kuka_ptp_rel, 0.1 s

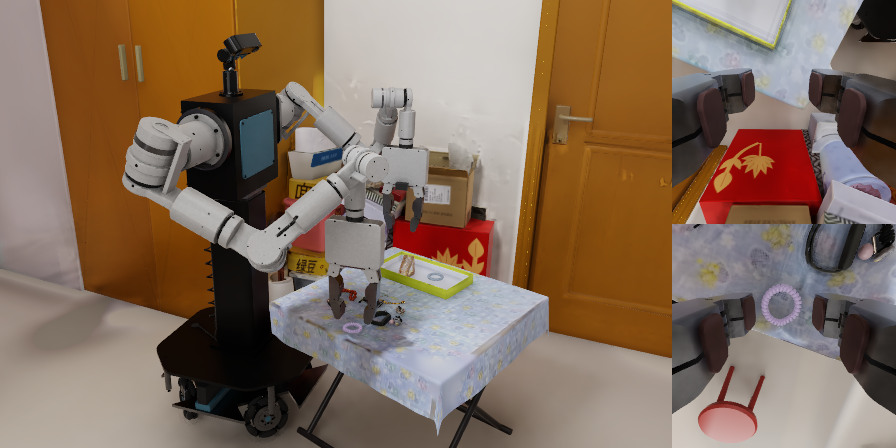R joints 155 -93 53 71 -141 124 -45, 466 -210 40, 1 0 -100, 100 -4 1, 74. L joints -137 -79 129 -113 -54 135 23, 457 340 111, 0 0 -100, -100 2 0, 71. Camera 946 -1676 873, -32 88 -34, 94 34 0

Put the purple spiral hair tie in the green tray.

R: GRIP(72.5)
L: GRIP(70.7)
